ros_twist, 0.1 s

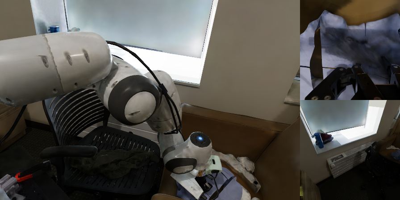R 652 -250 -257, 27 -3 -96, 15 99 1, 37. Camera 14 -416 502, 71 52 -48, 63 -77 8

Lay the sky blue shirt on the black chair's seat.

twist: {linear: {x: 0.000, y: 0.000, z: 0.000}, angular: {x: 0.01, y: 0.00, z: 0.04}}
gripper: {position: 0.026}
